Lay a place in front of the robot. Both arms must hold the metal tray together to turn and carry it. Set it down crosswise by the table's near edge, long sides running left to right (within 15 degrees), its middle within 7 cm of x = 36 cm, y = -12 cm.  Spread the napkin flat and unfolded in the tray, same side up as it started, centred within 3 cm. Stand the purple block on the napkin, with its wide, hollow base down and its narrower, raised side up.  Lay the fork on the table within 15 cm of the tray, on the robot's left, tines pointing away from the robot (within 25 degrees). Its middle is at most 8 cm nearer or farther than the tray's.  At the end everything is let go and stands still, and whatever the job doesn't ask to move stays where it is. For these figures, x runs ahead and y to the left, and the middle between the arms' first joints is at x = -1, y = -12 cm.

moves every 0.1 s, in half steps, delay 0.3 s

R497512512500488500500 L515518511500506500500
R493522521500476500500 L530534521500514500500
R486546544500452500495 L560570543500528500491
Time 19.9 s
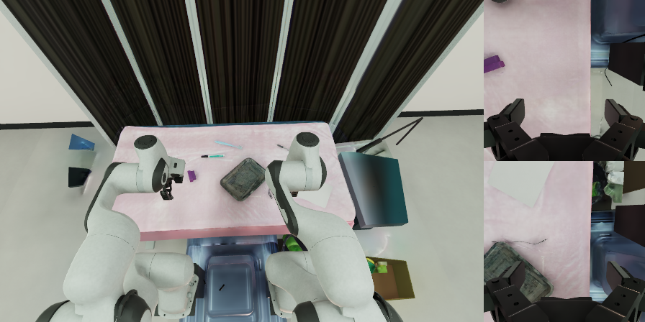C558 R550728360501600502501502400085e553646240 L425732356500600498501498400085e427645240

R480568563498432499495 L586604558498538499491
R477586575496420498493 L606628568496544498489
R479596580494414498500 L613640571496546498495
R480598585494412498493 L612642575494548498491
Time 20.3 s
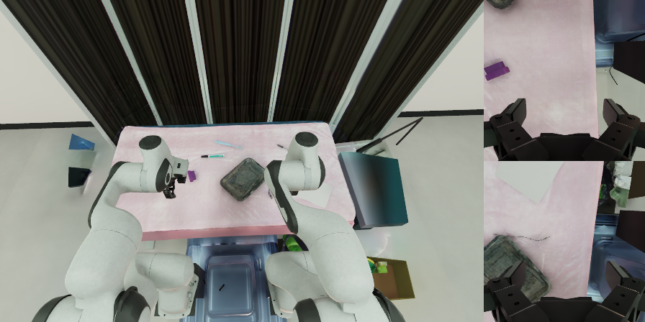C558 R548731364500600504520504402080e554644244 L431736361499600501491501400076e426643246

R481592587494412498500 L609640576494548498494
R479588591495410496494 L609636580494548498488
R480586594495410496500 L612634586496548498494
R480586596497410497494 L613634586496548498489
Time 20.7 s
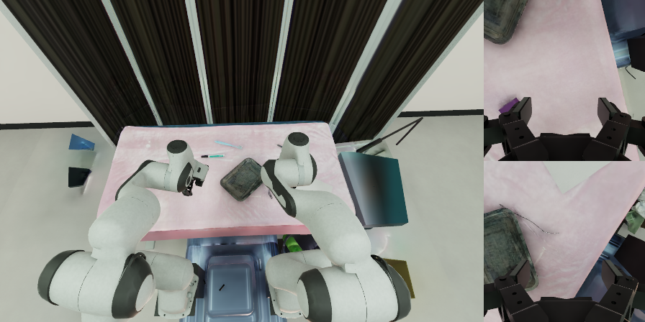C558 R545744373499600503559503419072e556639260 L447755370499600501467501405065e427638266

R480588596497410497500 L613636588496548498494
R480590596497412497494 L601628581496546500489
R478590595497412497500 L589620576497542501495
R475590596496412498494 L565594562497532501500
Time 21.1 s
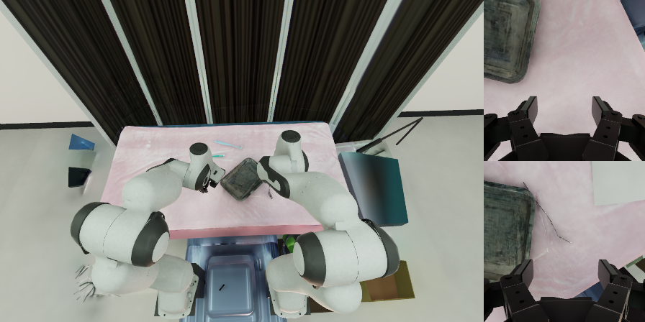C558 R541756386499600503591502459065e554637281 L465775382500600501444501417052e434640293

R475592596496412498500 L549570549499524502500
R476592598498412499494 L527542533499516502500
R476594598498412499500 L514522523502510501500
R472594597498412499493 L507512514502506501500
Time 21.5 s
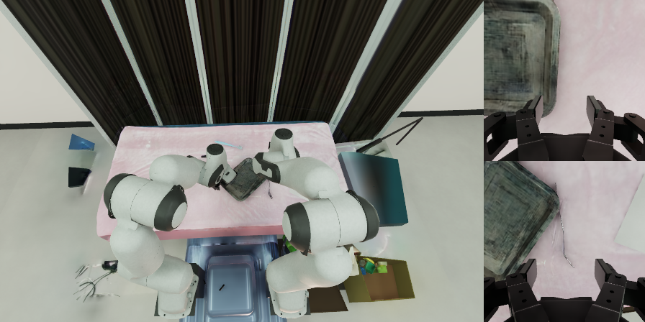C558 R538766396500600501600500497058e550640296 L474787388500600499433500426047e439645309

R471594596498412499500 L503508508
R473586591498420499494 L502508505
R478580584499428502500 L502510505
R486562570499446502500 L502510505
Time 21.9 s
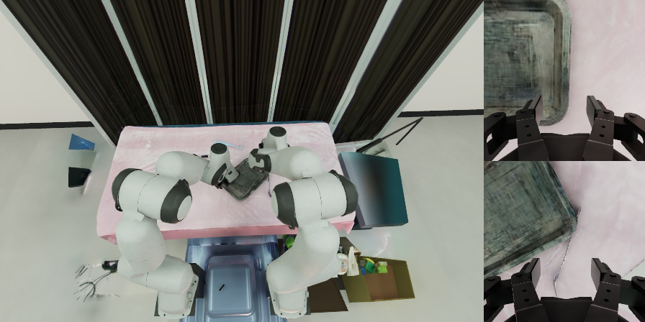C558 R535778407501600500591499541051e545645312 L476788391500600499431500427047e440647313

R491546557499460502500 L503508503
R494528541501476503500 L501506503
R497516529501486503500
R496510520501492503500
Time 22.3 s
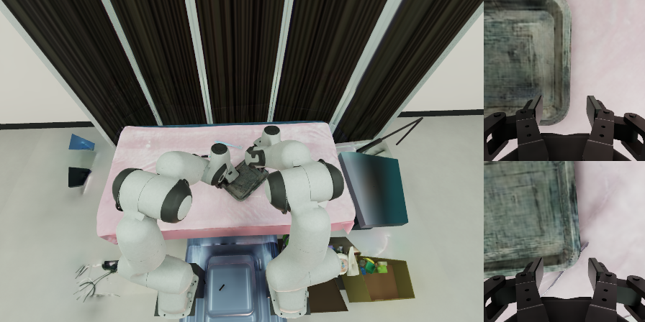C558 R532788415501600499574500567048e543652323 L476789391500600500430500429047e440648314

R498506514
R499506513
R499508513
R500508511
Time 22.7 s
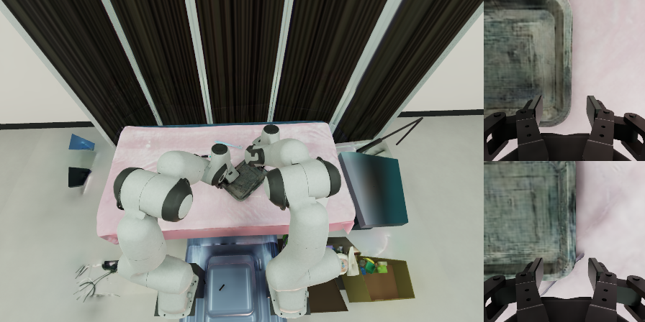C558 R532789418501600500571500570048e543654326 L476790391500600500430500429047e440648314

R499508508
R498506506
R497502503
hold
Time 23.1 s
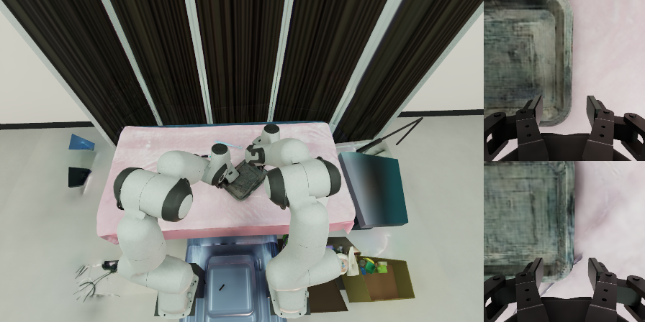C558 R532789419500600499570500571048e543654327 L476790391500600500430500429047e440648314

hold
hold
hold
hold
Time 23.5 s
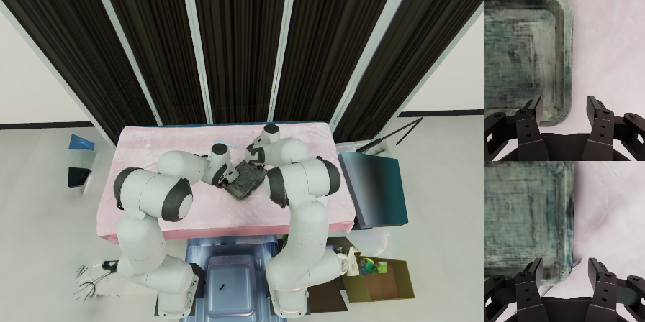C558 R532790419500600500570500571048e543655328 L476790391500600500430500429047e440648314

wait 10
R501504498 L500504500
R502510501 L501510503
R502512501 L501512503
R501518503 L502518505
R500524504 L504524506
R502526505 L504526506
R502530505 L505530509
R501530507 L506532511
R501528509 L505530513
R501528509 L505532513
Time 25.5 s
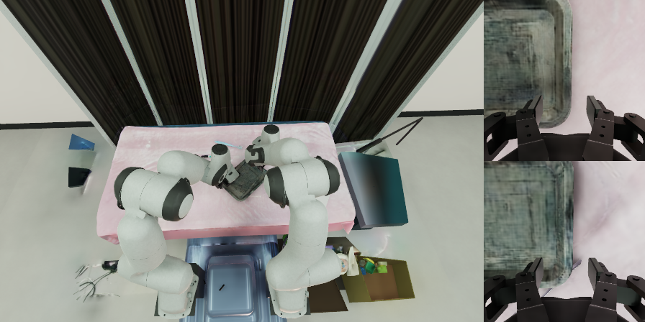C558 R532791419500600500570500571048e543656329 L476791391500600500430500429047e441649315

R500530511 L505532515
R500528511 L506530516
R500530511 L507532514
R500530511 L507532514
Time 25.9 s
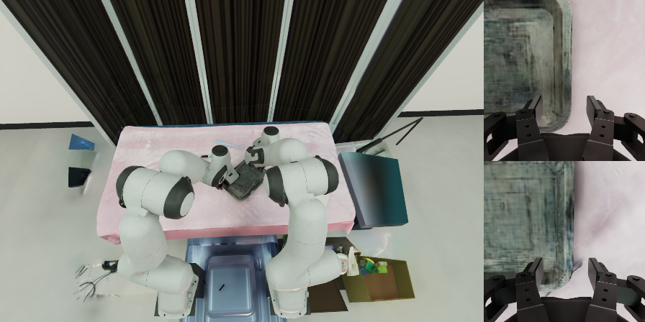C558 R532794419500600500570500571048e543657330 L476794391500600499429500429047e441650317

R500528511 L505530513
R499530513 L505532513
R499530513 L505532513
R499528513 L505530513
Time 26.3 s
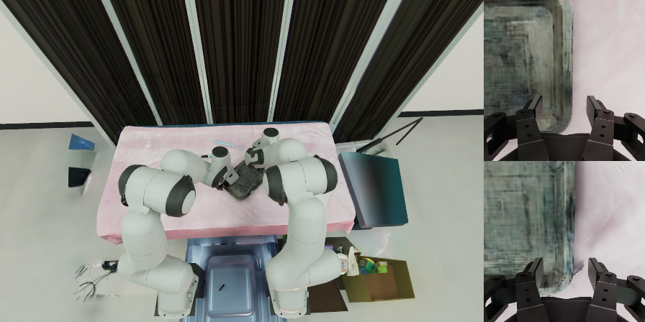C558 R532797419500600500570500571048e543658331 L476796391500600499429500430047e442651319

R499530513 L505532513
R499530513 L505532513
R497528512 L505530513
R497530512 L505532513
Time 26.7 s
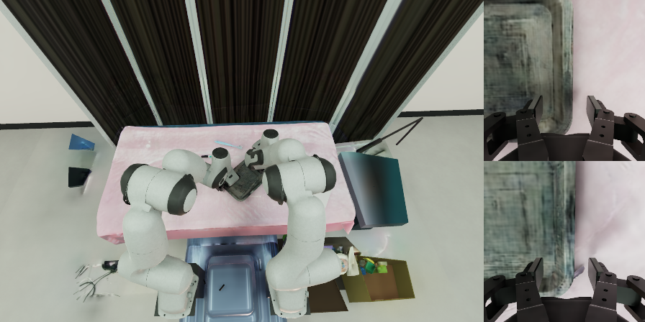C558 R532799419500600500570500571048e542659332 L476799391500600499429500430047e442652320

R497530512 L507532514
R497530512 L507532514
R497530512 L506532511
R496532514 L506534511
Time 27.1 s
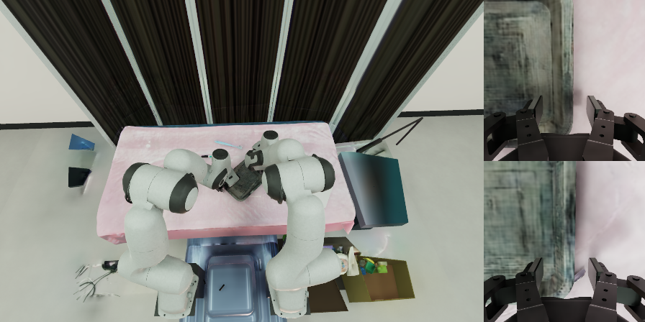C558 R532801419500600500570500571048e542660334 L476801391500600499429500430047e443653322

R496530514 L506532511
R496530514 L505532513
R500500500 L500500500500500500500
L500500500
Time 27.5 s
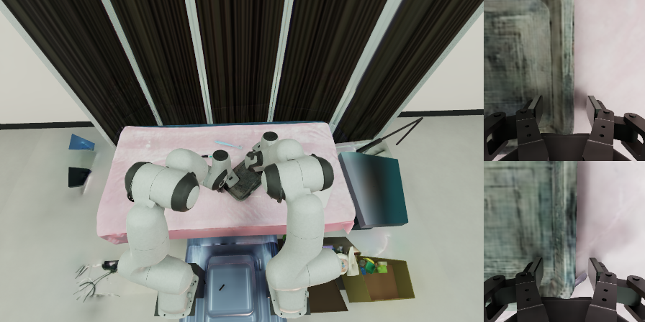C558 R532803419500600500570500571048e542661335 L476803391500600499428500430047e443654323

hold
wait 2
R500494500 L500496500
R500490500 L500490500
R500490500500500500460 L500490500500500500460
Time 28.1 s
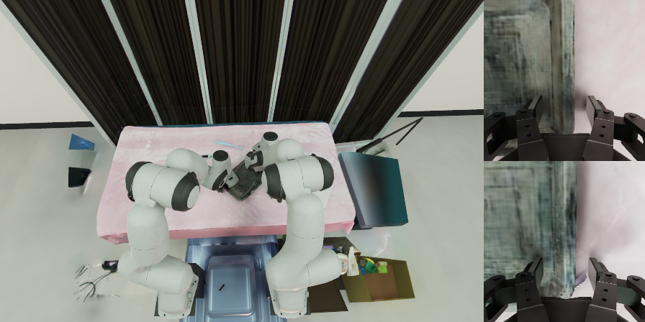C558 R532803419500600500570500571048e542661335 L476803391500600500428500430047e443655323

R501490498498500499460 L500492500500500500460
R500494496498500499460 L499494497500500500460
R500496496498500499464 L500496496497500501465
R500496494498500499473 L500496496497500501474
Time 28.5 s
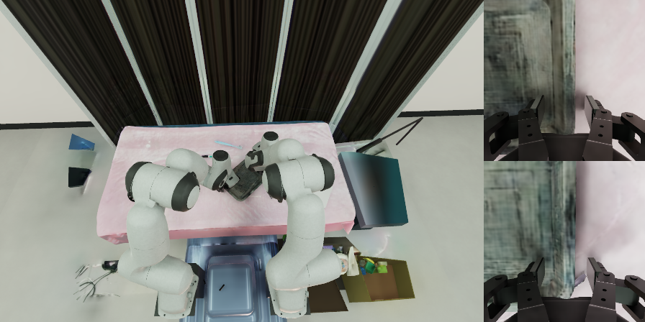C558 R532802420499600500570500571036e543661335 L476803392500600500428500430035e443654323

R504500495499500497479 L500498496497500501478
R502498494499500497479 L500498496497500501478
R502498494499500497479 L498498495497500501478
R502498496 L498498495
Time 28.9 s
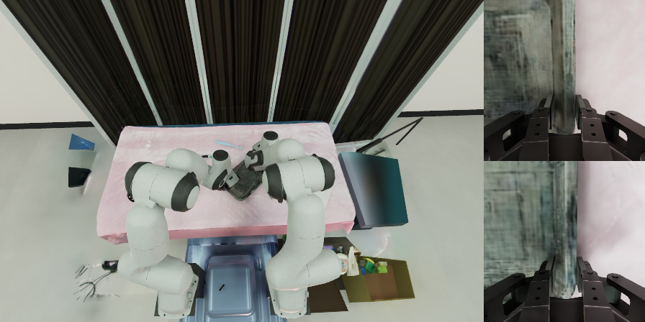C558 R532802420499600500570500571021e543661334 L477802392500600500428500430022e443654323

R502498496 L500498496
L499498497
hold
R503486499 L498488499
R502474501 L498476499
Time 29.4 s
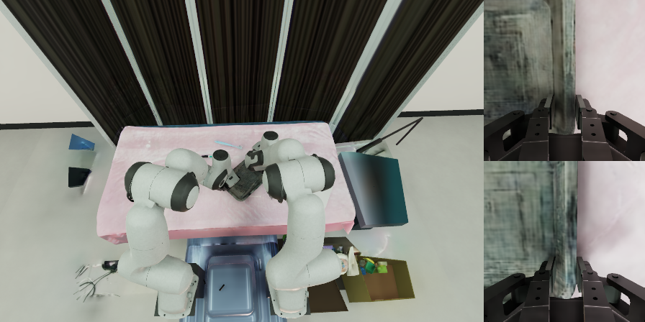C558 R532802419499600500570501571021e543661334 L477802391500600500428500430022e443654323

R500448500 L496448500
R501424498 L496426500
R495422470500510500490 L482424490500510500490
R492430440500522500490 L471432481501520498490
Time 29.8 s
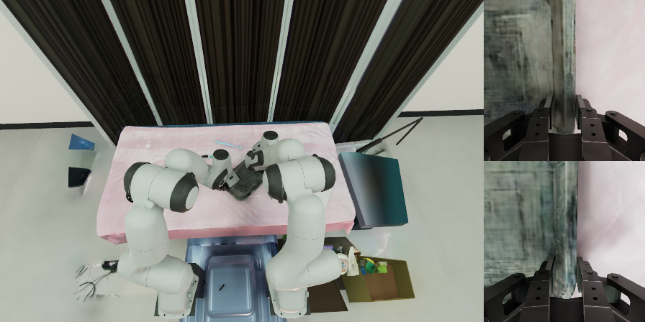C558 R532799419500600499570501571021e543658331 L477799391500600499428499430022e442652320

R481454395500536500490 L451458467501536498490
R474474359501548498490 L439480455499548497490
R467488336503554499490 L435494449499554497490
R463492329504558500490 L437500450500556496490
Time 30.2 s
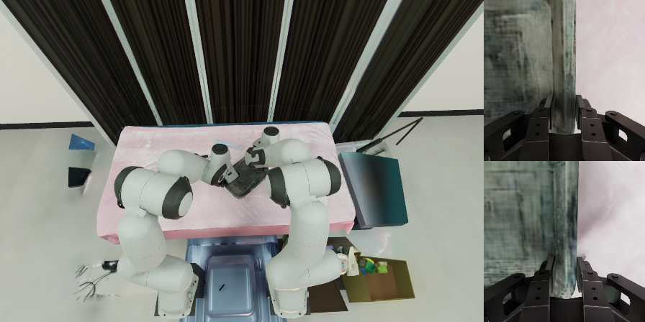C558 R530790411500600498578501562021e543652323 L472789390498600500420498439022e438647314

R459492329506558500490 L444502453502558494490
R458488331506560500490 L451500456503560493490
R455490338507558499490 L459500459505560493490
R453490344507558499490 L464500461505558493490
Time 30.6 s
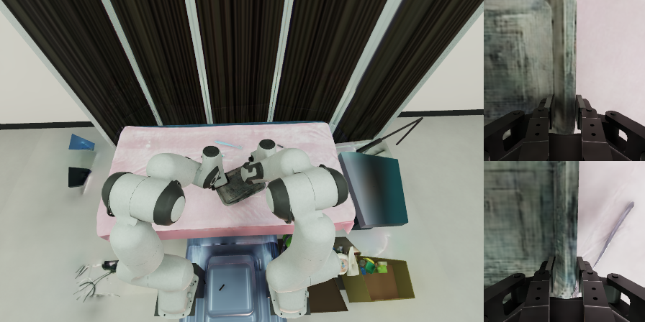C558 R524790389500600497591501541021e543645312 L463789384497600497408496461022e435645309

R462510382506544500490 L475518472505544493490
R473530419507532503490 L484536480505532493490
R488546460506518502490 L493550491507518494490
R496556488504512502490 L498562499506510496490
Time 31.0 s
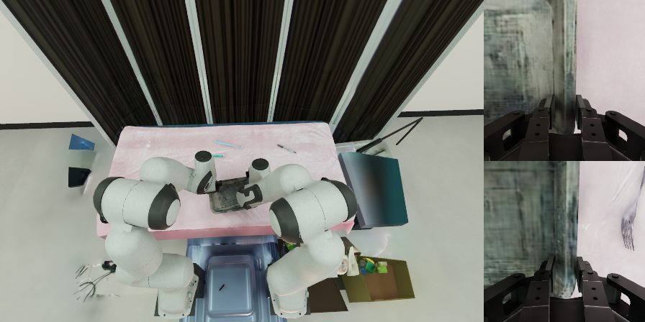C558 R517790365501600497599499514021e543641300 L456790378497600497401497489022e433643306

R499554502502508501490 L500560506504506495490
R499550508 L498554510503504497490
R497542512 L496546509
R497534512 L495538511
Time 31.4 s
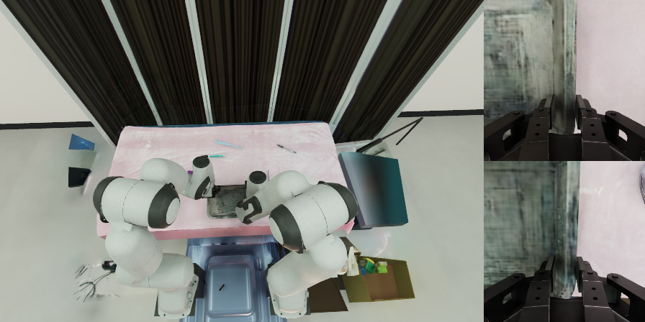C558 R516795358501600499600499507021e542640299 L456795375498600498400498496022e433644308

R498528514 L495532511
R498526514 L495528511
R498522514 L495524511
R498520516 L495522511
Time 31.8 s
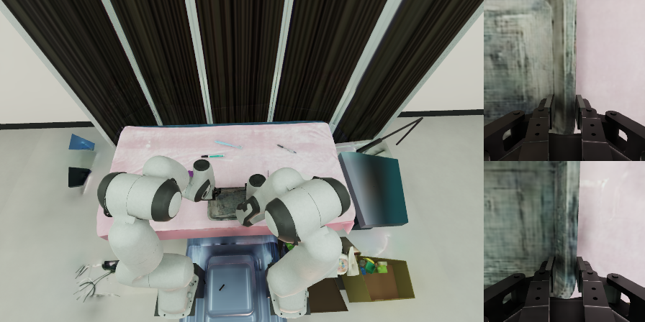C558 R516799357501600498600499507021e540642303 L456799375499600498400499496022e433646312

R498518516 L495520511
R499516517 L495518511
R499514517 L495518511
R499514517 L496516514
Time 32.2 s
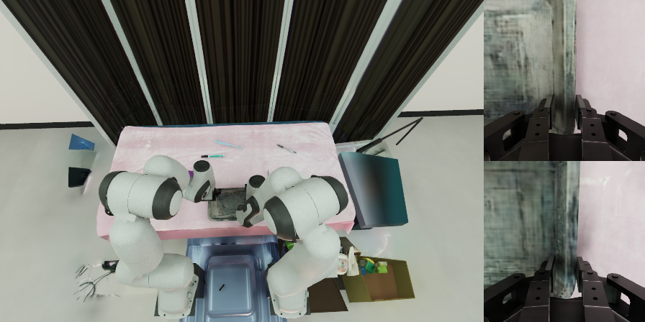C558 R516800357501600499600499507021e540642304 L456800374499600498400499496022e433646313

R500512515 L496516509
R501510513 L497512507
R502506510 L500508506
R503502508 L500502504
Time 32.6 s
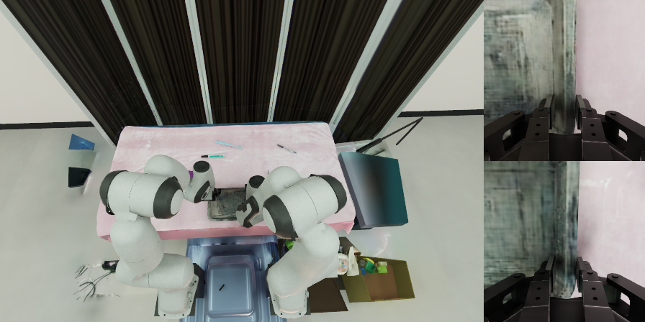C558 R515801358500600499600500506021e539643306 L456801375499600499400499497022e433647314

R504500506
R502500505
R503500503
hold
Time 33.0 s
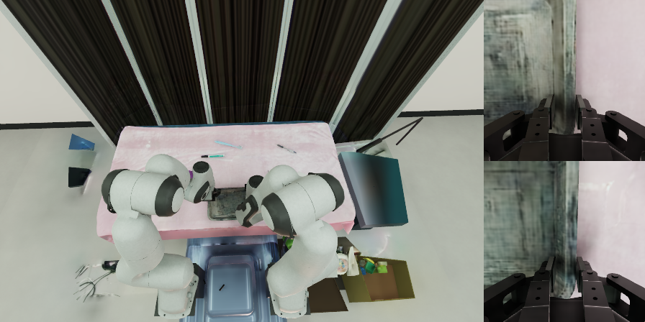C558 R515802358500600499600500506021e539644307 L456802376499600500400499497022e434648315

hold
R504500502500500500524 L501500498500500500522
R504500502500500500524 L501500498500500500522
R504500502500500500524 L501500498500500500522
R499500497500500500516 L503498499501500498515
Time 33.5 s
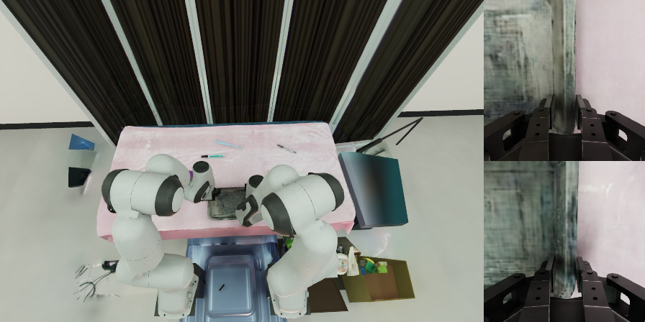C558 R515802359500600499600500506021e539644307 L456802376499600500400499497022e434648315

R494500493500498500507 L504496500501498498506
R490500492 L506496500
R492498492 L506496500
R492498492 L506496500
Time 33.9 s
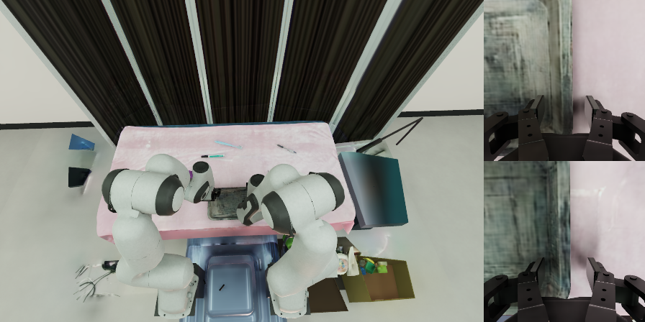C558 R517802360500600500600500504044e539644308 L455803376499600499400499498044e434648316

R492498492 L506496500
R494498493 L504496500
R496498494 L504496502
R500498496
R502480496 L498478499
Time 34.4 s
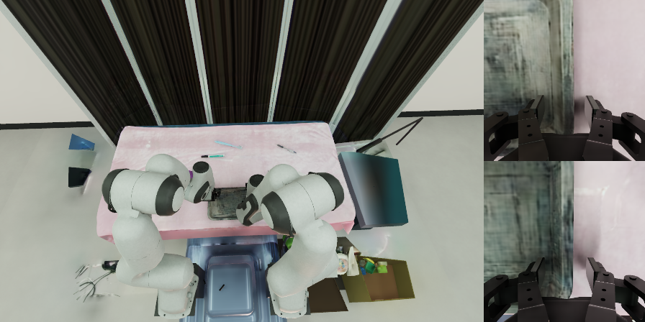C558 R516802359500600500600500505044e539644308 L456803376499600499400499498044e434648316

R503462497 L498460499
R503424497 L498424499
R506390496 L495394496
R537380505 L522394498
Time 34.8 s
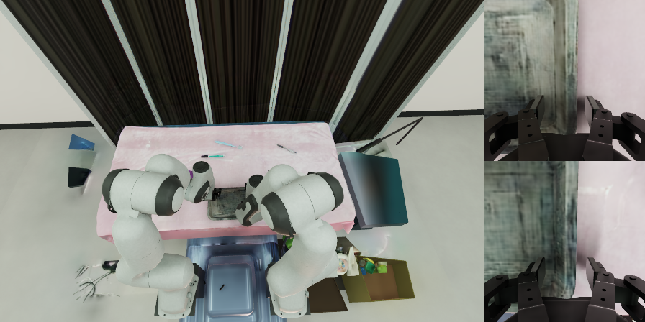C558 R515802360500600500600500506044e539643305 L457802377501600500400501496044e433647313

R566382513 L549402503498504504500
R617404525 L594436513498504504500
R657426535 L633466525497502503500
R678444542 L658490536494500504500
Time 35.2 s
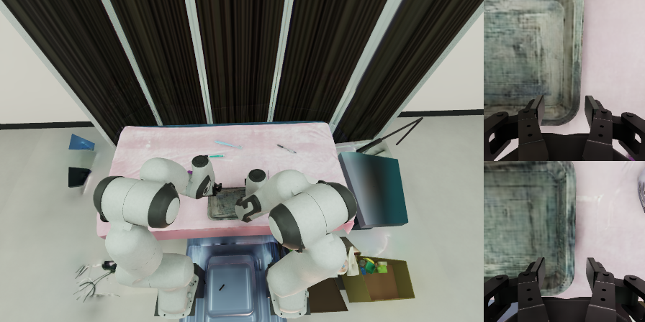C558 R516789362500600500600500505044e545639295 L460789379501600502400501495044e434643306

R681452545 L668506544492500503500
R675454547 L669516553491500505495
R669454553496496500500 L665522561493498506495
R665452556496494500500 L664524564493498506495
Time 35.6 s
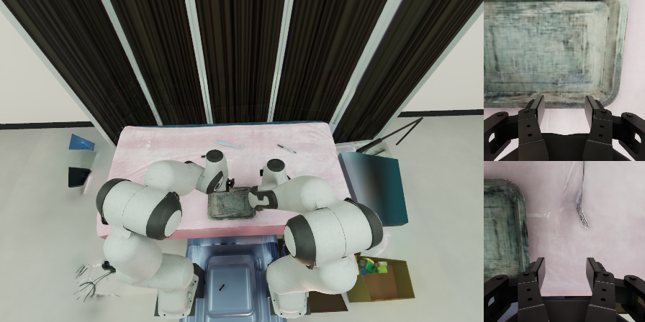C558 R543779370500600501600500503044e553637285 L484782382502600503400502496043e439644306

R666452559496494500500 L663524566495498507500
R668456559496494500500 L665524567495498507500
R669462562494496500500 L665524567494498508500
R656468557494496500500 L656540567496498509500
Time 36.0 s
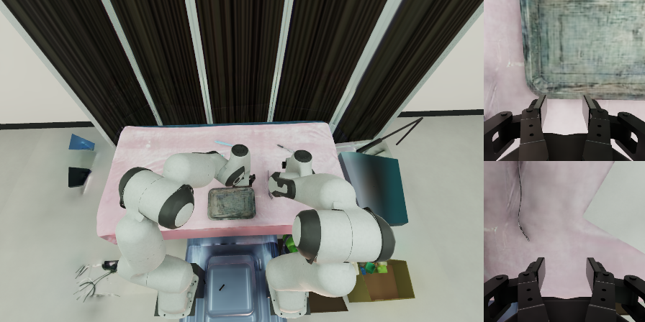C558 R567772378500600503600500504044e557637285 L510782389503600501400503495037e446651316

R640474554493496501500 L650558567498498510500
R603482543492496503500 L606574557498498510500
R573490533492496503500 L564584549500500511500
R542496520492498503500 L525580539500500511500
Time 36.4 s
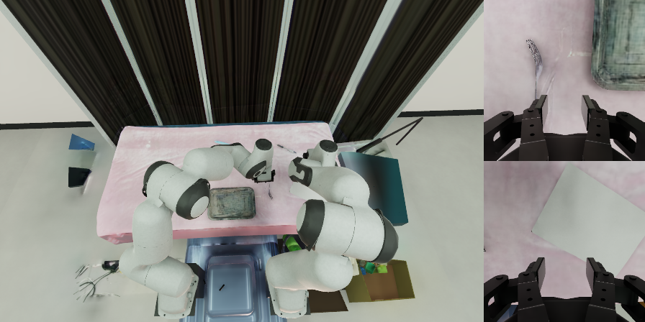C558 R590766386502600503600498504044e559638290 L534784394504600500400504494037e456661325

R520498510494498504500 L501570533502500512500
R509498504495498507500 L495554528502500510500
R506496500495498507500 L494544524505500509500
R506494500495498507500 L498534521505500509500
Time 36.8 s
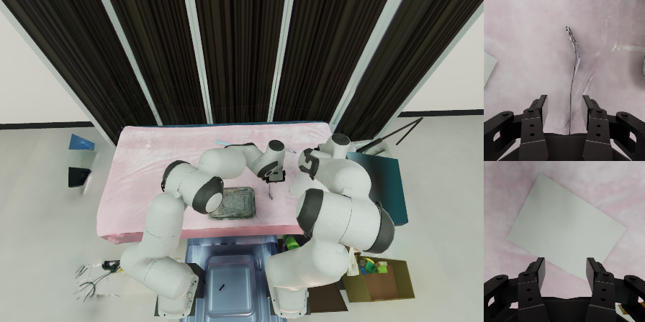C558 R596766389503600502600497504044e560639294 L541794397504600498400503494037e462670331

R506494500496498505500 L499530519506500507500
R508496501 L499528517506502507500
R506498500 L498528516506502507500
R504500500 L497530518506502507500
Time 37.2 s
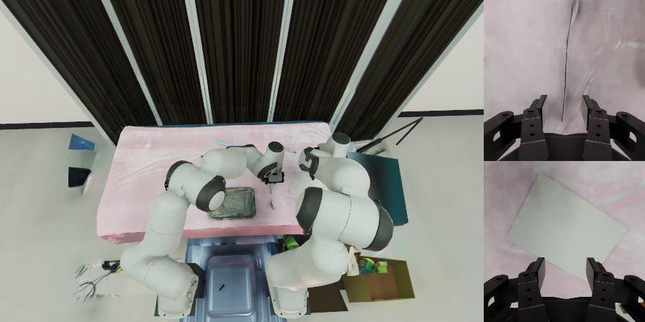C558 R596765389501600500600499505044e560639296 L540798397503600497400502493037e463673333

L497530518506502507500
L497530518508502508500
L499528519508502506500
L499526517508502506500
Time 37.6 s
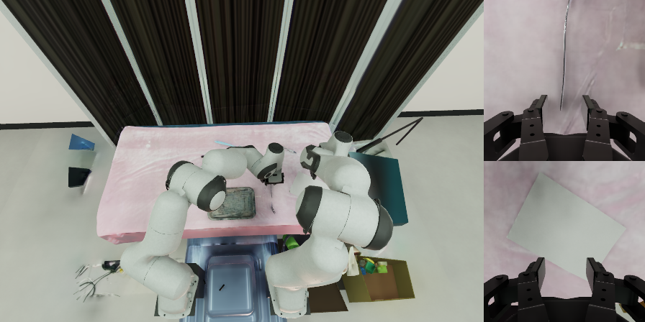C558 R597765389500600499600500505044e560639296 L540801397502600496400502493037e463674334

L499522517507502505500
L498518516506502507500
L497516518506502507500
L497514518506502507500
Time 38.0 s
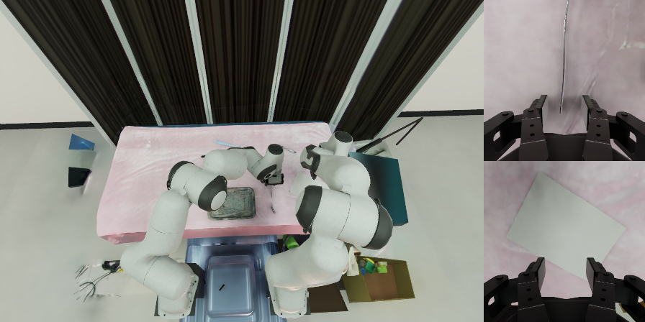C558 R597765389500600499600500505044e560639296 L540802397503600497400502493037e463675334

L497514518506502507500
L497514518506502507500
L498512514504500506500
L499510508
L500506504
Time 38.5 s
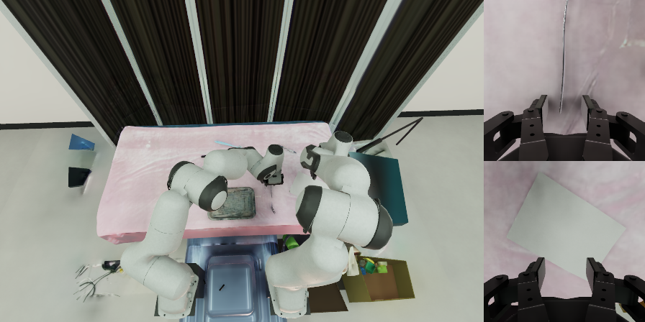C558 R597765389500600499600500505044e560639296 L540803398501600498400501494037e464676334

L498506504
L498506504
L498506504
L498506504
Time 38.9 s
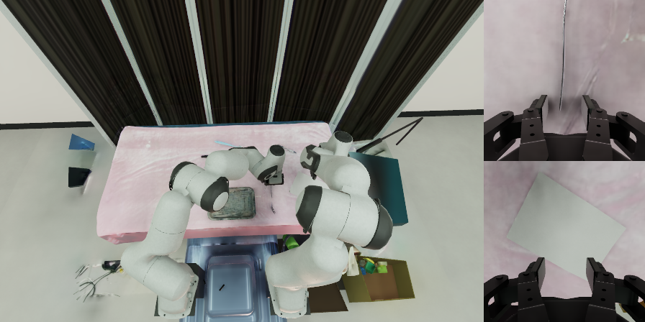C558 R597765389500600499600500505044e560639296 L540804399500600500400500494037e465676334

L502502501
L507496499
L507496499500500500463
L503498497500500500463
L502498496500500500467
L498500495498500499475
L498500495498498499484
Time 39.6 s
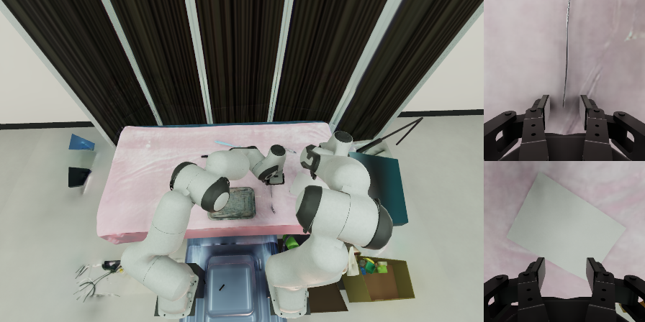C558 R597765389500600499600500505044e560639296 L541803399500600500400500494024e465677334

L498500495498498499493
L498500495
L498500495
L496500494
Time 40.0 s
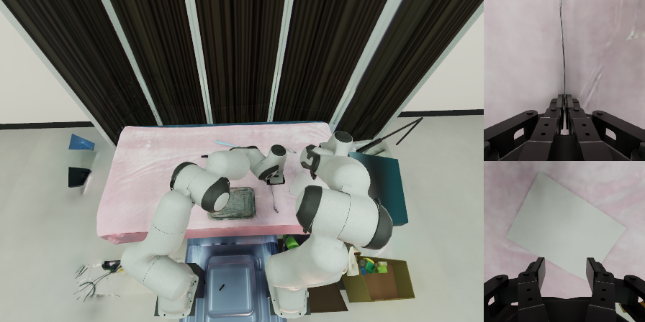C558 R597765389500600499600500505044e560639296 L541803399500600500400500494003e466677334

L496500494
L498500495
L496500494
L496500494
L496484494
L496468494
L496438494
L494406493498498499497
L471396486497480501497
L449400477497464501497
L414426462497438501497
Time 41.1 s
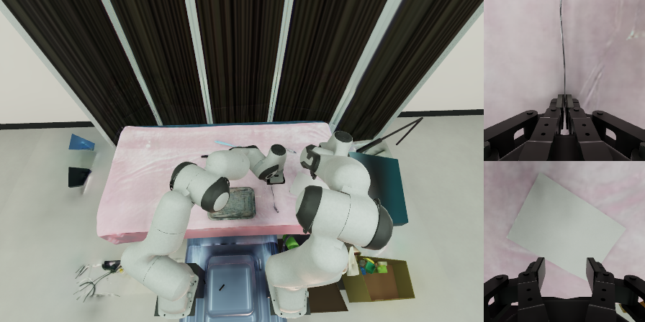C558 R597765389500600499600500505044e560639296 L541801400500600500400500493003e465675333

L386452452497420501497
R486516507500510500500 L368470447499408502497
R473532519500520500500 L364478447502402501497
R444566541500538500492 L364478447503398499497
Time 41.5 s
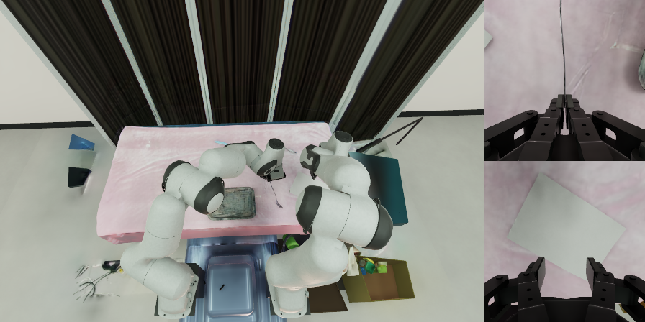C558 R597765389500600499600500505044e560639297 L534791398500600499406500467003e460667329

R422596563500554500492 L368476447503398499497
R411620578500564500489 L371472446505396498497
R411634584498568499495 L373472447505396498497
R431628577497558497493 L375472448505396498497
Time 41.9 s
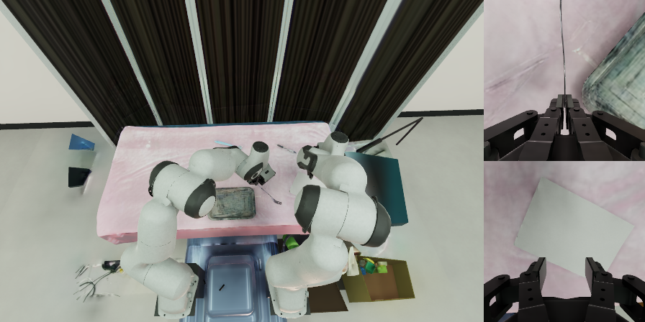C558 R590769392499600500599501490036e558641301 L514792392499600498435497424003e455658322

R452616573497548497500 L377472446505398498497
R481596557499532497500 L381472448505398498497
R499578543499518497500 L383474449505398498497
R510562532501510498500 L385474450505396498497
